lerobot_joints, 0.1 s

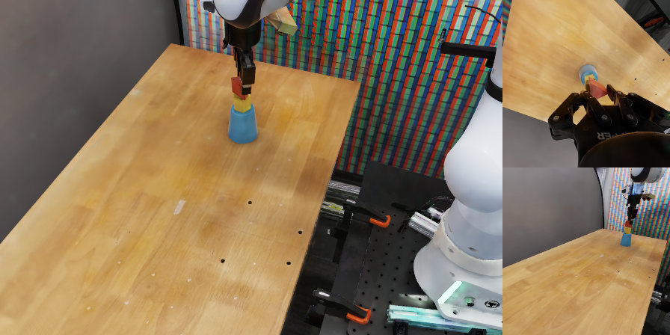R joints -37 16 12 -120 -4 135 -56, 524 -236 165, -2 1 -100, -57 82 2, 41. Camera 170 562 822, 26 -63 -73, -92 -39 0
{"j1.pos": -36.5, "j2.pos": 16.3, "j3.pos": 12.4, "j4.pos": -120.0, "j5.pos": -3.6, "j6.pos": 134.5, "j7.pos": -56.4, "grip.pos": 48}

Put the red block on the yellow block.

{"j1.pos": -36.4, "j2.pos": 17.6, "j3.pos": 12.2, "j4.pos": -119.6, "j5.pos": -4.1, "j6.pos": 136.4, "j7.pos": -56.3, "grip.pos": 83}
